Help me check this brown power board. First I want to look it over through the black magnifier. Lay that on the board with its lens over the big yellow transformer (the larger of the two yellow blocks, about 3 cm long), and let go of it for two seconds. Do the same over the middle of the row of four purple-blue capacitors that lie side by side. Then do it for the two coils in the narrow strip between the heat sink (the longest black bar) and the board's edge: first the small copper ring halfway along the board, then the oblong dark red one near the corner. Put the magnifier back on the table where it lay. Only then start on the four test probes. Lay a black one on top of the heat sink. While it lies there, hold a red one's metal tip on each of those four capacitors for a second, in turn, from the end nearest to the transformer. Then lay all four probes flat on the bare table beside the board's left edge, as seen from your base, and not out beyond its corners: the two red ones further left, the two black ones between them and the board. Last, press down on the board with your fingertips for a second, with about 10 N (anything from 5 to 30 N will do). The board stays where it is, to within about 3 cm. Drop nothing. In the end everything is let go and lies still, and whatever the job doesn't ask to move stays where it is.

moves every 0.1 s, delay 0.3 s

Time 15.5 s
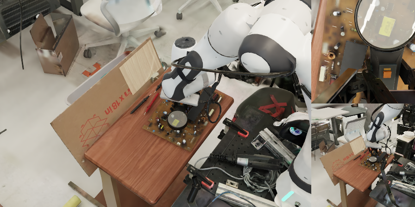C552 R526775463502600502404502529044e567625396

R511492489497510502490
R510492489497510503490
R511492489497510503490
R511492489497511503490
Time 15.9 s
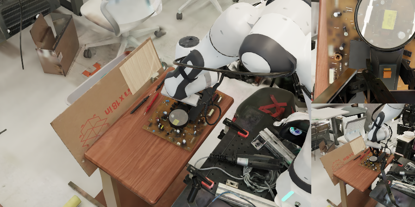C552 R529775464502600503409501542044e567624396

R509492489497509503490
R506492488497506503490
R504492487497503503490
R503492486497502503490
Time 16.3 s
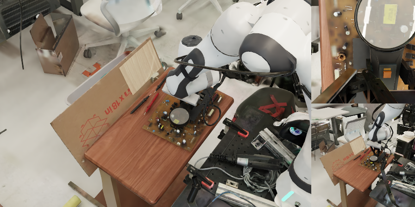C552 R532775465502600502414501550044e567624396

R503492486497502502490
R503492486497502502490
R502493488498501502490
R502494491
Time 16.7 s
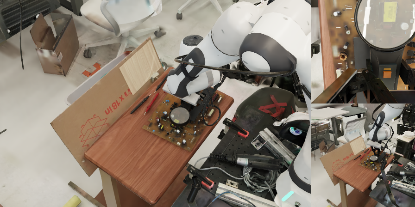C552 R532775465502600502415501553044e568624396

R501496494
R500499498
hold
R499502501
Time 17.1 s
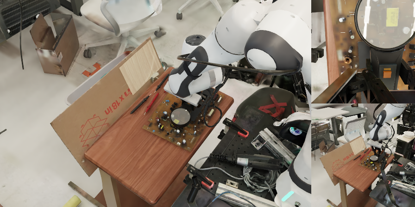C552 R533773462500600501416500554044e570622395

R499502501
R499502501
R500502502
R500502502
R500502502
R500502502
R500502502
R500506502500505500490
R500509502500510500490
R499513502500516500490
R498515503500521500490
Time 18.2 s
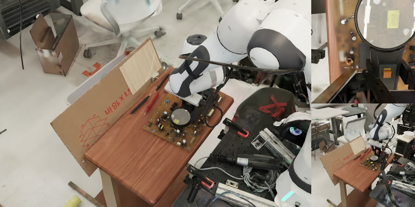C552 R533773461500600500416500554044e571621395

R496516504501522499490
R495515504501521499490
R494512504501516499490
R494511504501510500490
